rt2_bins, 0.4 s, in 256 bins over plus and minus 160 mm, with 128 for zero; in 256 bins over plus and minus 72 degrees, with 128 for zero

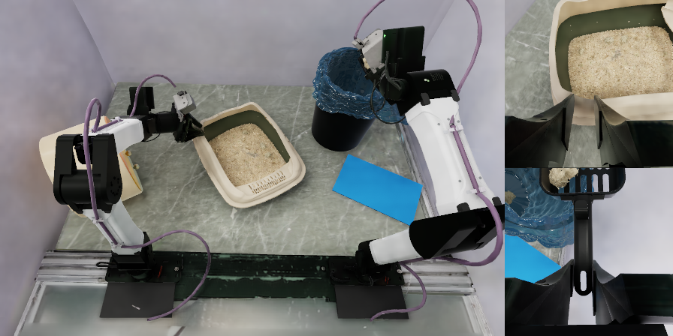R 358 -346 355, 77 -38 -52, 16 -67 72, 22. L 403 178 134, 40 -85 -35, -91 -40 -8, 26. Camera -196 20 848, 54 -1 -84, 1 -100 2

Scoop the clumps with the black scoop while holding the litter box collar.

0 141 123 139 105 141 142 255 128 128 128 128 128 128 177
